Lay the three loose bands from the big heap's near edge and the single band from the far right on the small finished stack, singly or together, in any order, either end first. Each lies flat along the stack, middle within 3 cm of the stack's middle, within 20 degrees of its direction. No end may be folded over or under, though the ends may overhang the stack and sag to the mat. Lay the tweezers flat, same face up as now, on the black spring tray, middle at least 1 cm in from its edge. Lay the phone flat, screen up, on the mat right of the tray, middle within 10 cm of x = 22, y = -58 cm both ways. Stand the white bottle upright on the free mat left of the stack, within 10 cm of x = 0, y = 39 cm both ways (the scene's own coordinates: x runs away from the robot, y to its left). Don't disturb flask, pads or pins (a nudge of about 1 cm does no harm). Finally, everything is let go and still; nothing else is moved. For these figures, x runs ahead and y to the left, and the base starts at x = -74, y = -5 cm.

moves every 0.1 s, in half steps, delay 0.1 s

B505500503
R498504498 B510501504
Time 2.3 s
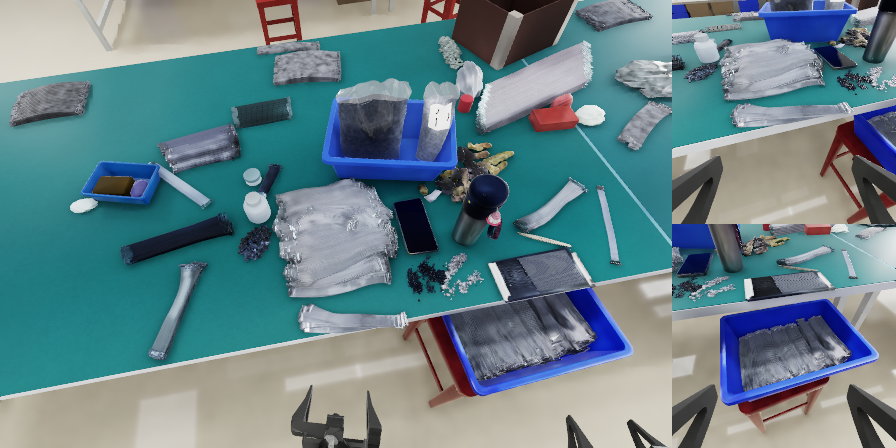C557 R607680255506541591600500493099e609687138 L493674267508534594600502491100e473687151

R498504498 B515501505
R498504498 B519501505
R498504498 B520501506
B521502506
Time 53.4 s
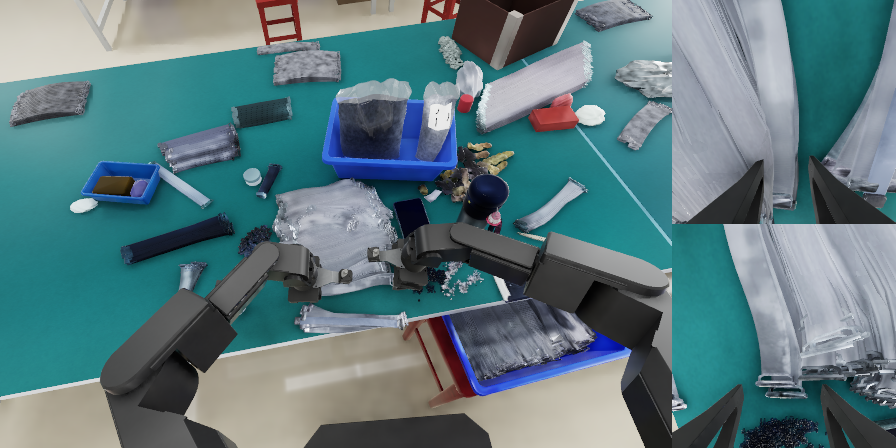C557 R526698331471596502504499600059e609631300 L477699323510599506499506400033e421630269

R512518505 L504520498
R510514505 L504518498
R510514505 L504518496
R512514505 L504518496
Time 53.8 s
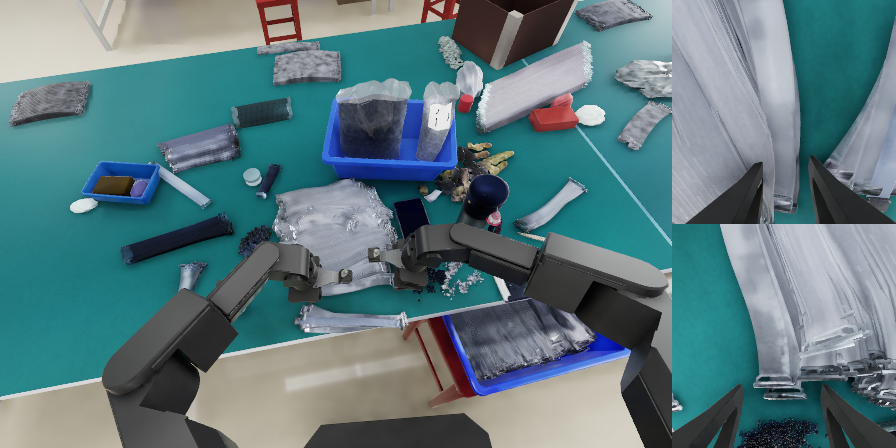C557 R527698331471596502504499600059e609632300 L477699323511599506499506400033e422630269

R510514505 L504518496
R508510503 L502516496
R504506502 L502514496
R502502502 L502514496
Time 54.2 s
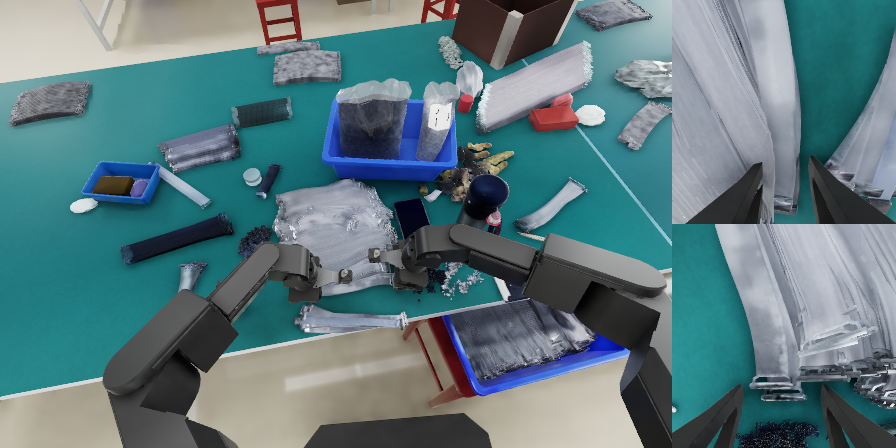C557 R527700331472596502505500600059e609632300 L477699323511599506499506400033e422630269

L502514496
L502514496
L500512496
L500512496
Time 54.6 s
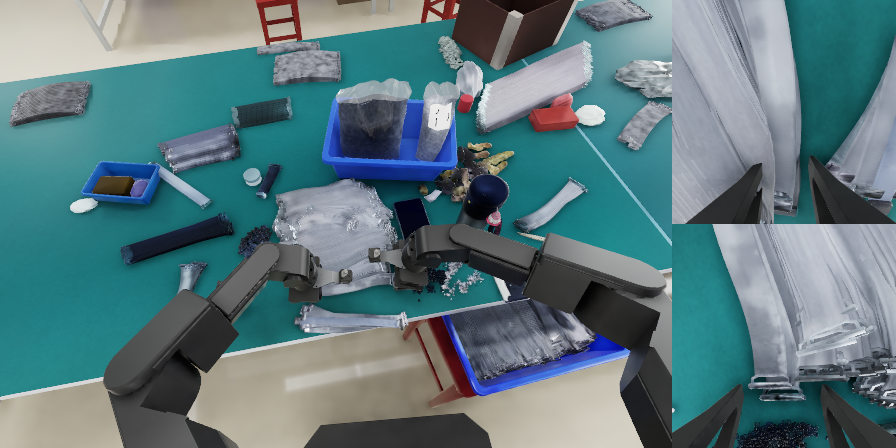C557 R527700332472596502505500600059e609632300 L477700323511599506499506400033e422631269

L500512496
L502512496
R500504500 L502504496498502502500
R500504500 L502496496498504502500
R500504500 L502494496
L506496500500508500500
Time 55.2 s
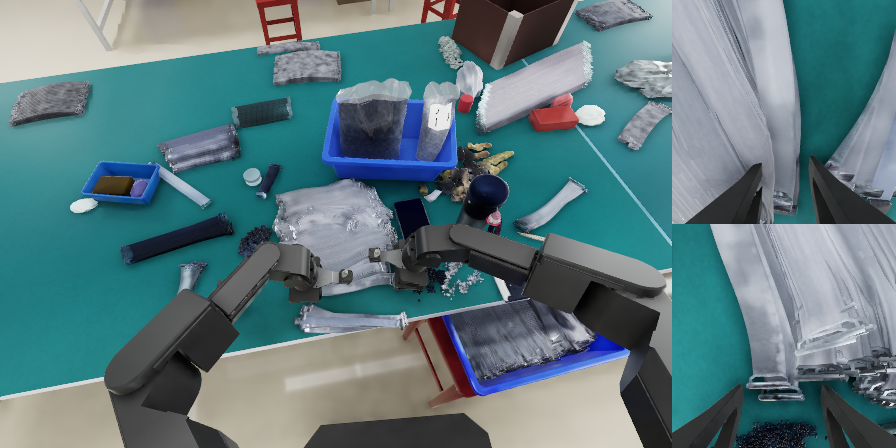C557 R528700332472596502505499600059e609632300 L477700323510599506499506400033e422631269

L510498505500512500500
L508504507500508500500
L508508507
L508512505
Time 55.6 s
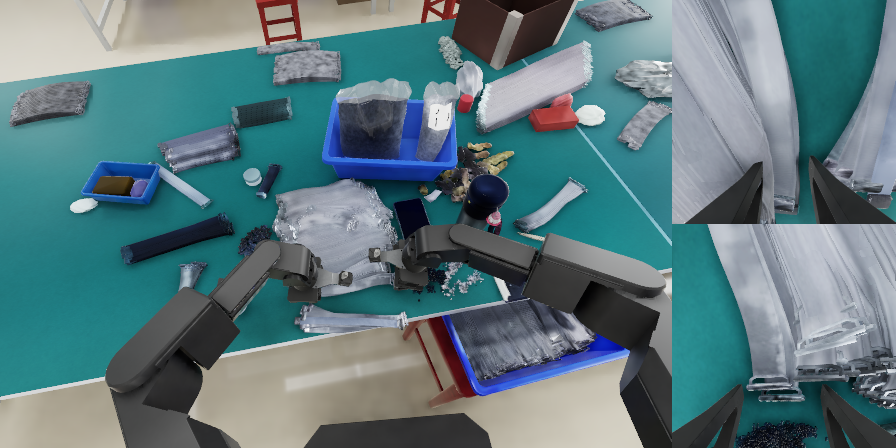C557 R528700332472596502505499600059e609632300 L477699323510599505493505400033e423630269

L508514505
L508512503
L506512500
L506512500
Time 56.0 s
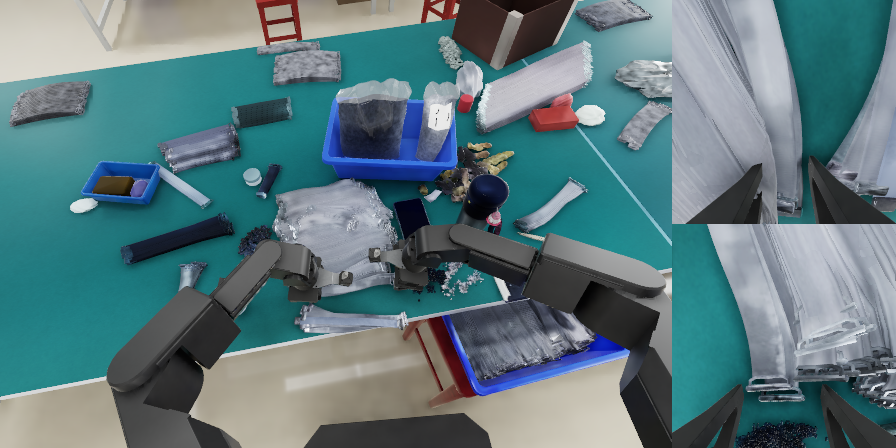C557 R528700332472596502505499600059e609632300 L477700323510599505493506400033e423630270

L506512500
L506510500
L506510500
L506510500
L506510500
L506510500500500500468
R500500500 L506508500498500500468
L504508494498500500478
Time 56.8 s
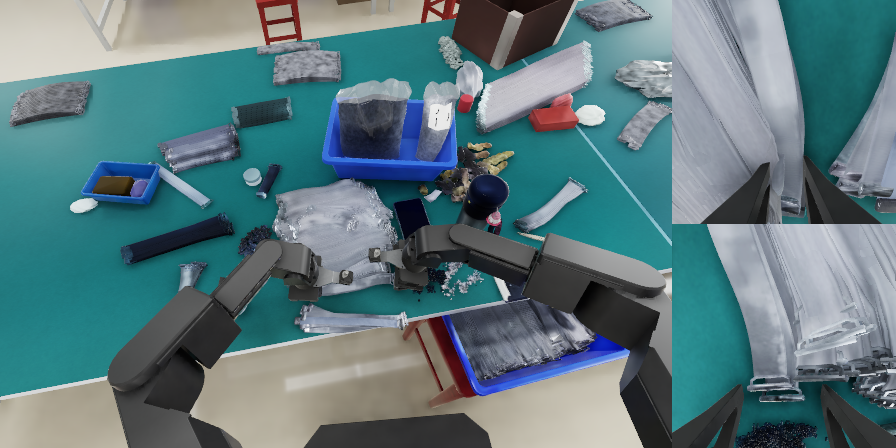C557 R528700332472596502505499600059e609632300 L477700324510599506493507400023e423631270

L504508494498500500478
L504506494498500500478
L502502494
L503498492
L501492492
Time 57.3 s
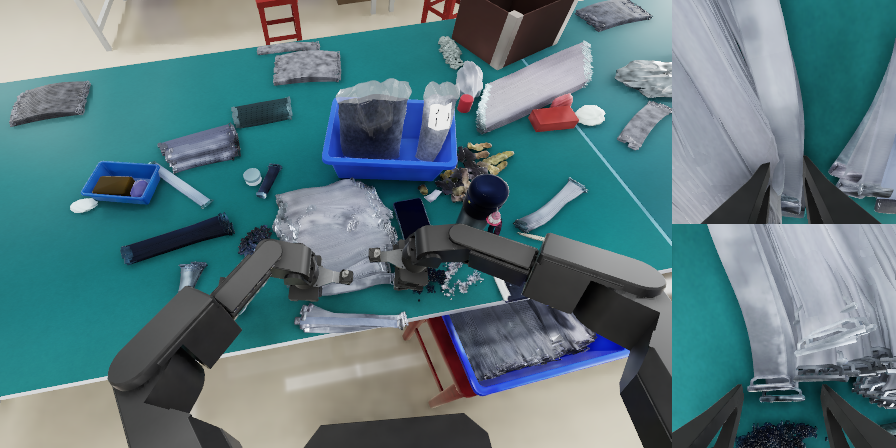C557 R528700332472596502505499600059e609632300 L477700324510599506494507400023e423631270

L502494494
L504494494
L504494494
L504496496
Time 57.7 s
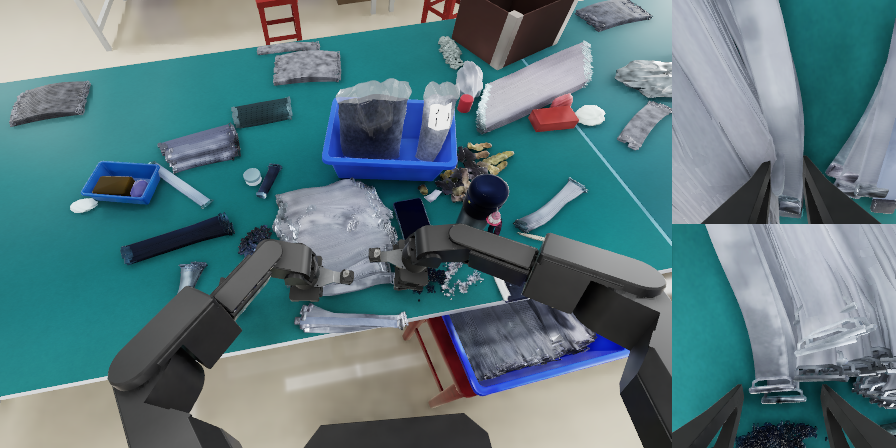C557 R528700332472596502505499600059e609632300 L478700323510599505494506400023e423631270

L504496496
L502496498
L502496496
L502496496
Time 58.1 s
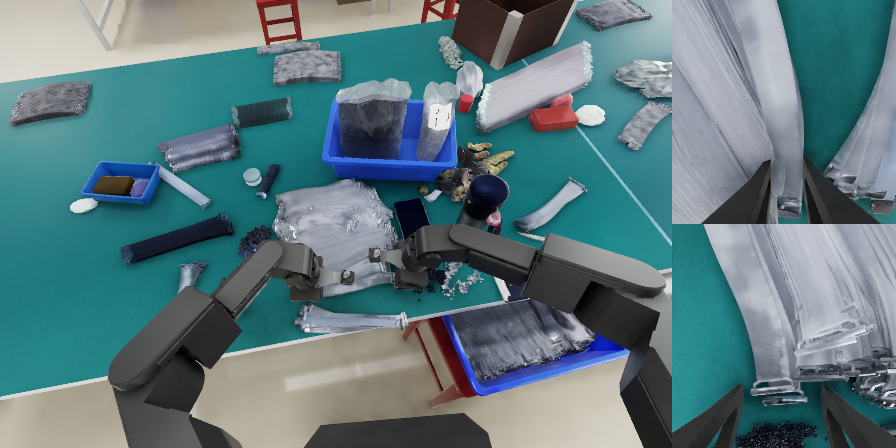C557 R528700332472596502505499600059e609632300 L478700323510599505494506400023e423631270

L502496496
hold
hold
hold
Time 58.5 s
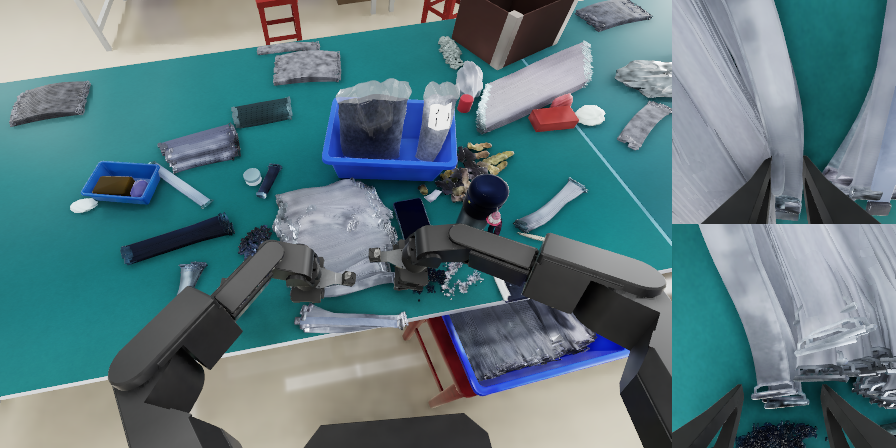C557 R528700332472596502505499600059e609632300 L479699322511599505493506400023e423631270

L496498502
L496498502
L496498504
L498498504
L498498504
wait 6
L500502500500500500514
L500502500500500500513
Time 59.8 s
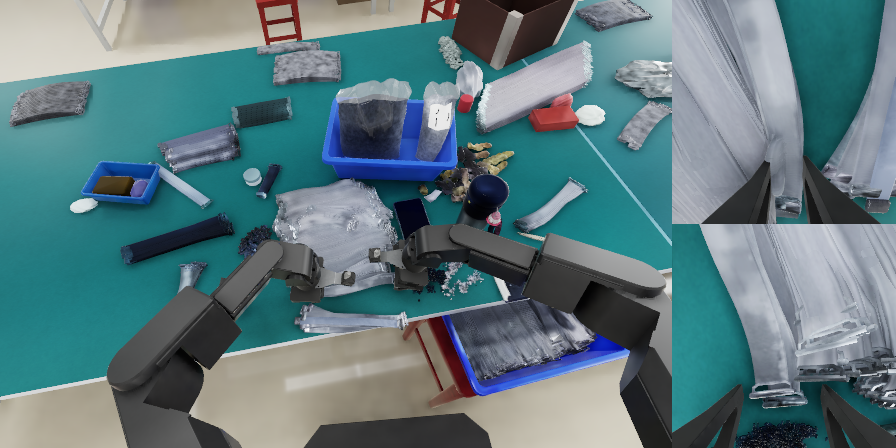C557 R528700332472596502505499600059e609632300 L478699323511599505493506400023e423630270

L500502500500500500512
hold
hold
hold
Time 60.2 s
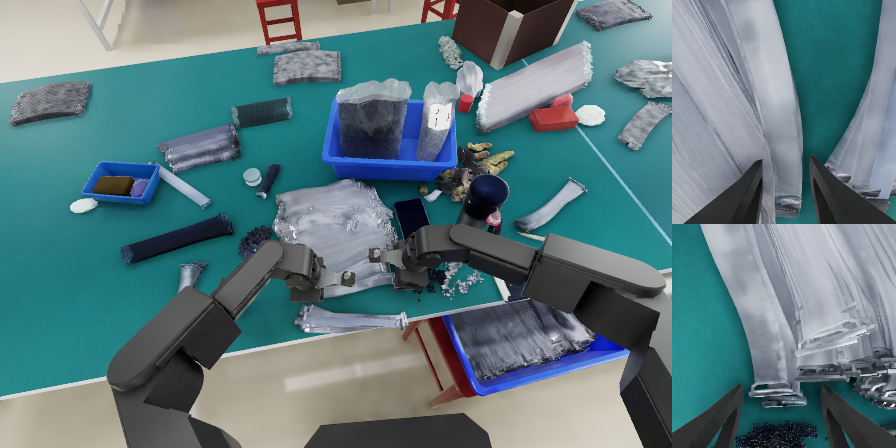C557 R528700332472596502505499600059e609632300 L478699322511599505493506400034e423630270

hold
L500504500
L498508500
L498514500
